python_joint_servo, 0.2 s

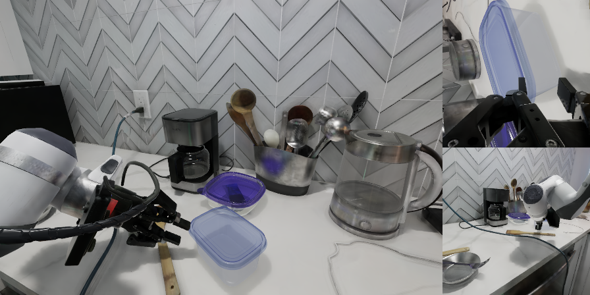R joints -18 -9 14 -150 -99 141 46, 499 -146 69, 49 -69 -53, -32 43 -85, 40. Camera 242 -422 400, 78 51 -36, 53 -84 -3
arm.servo_j([-0.314, -0.151, 0.241, -2.626, -1.736, 2.455, 0.795])
arm.gripper.move(0.040)

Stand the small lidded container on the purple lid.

arm.servo_j([-0.319, -0.116, 0.240, -2.582, -1.781, 2.439, 0.822])
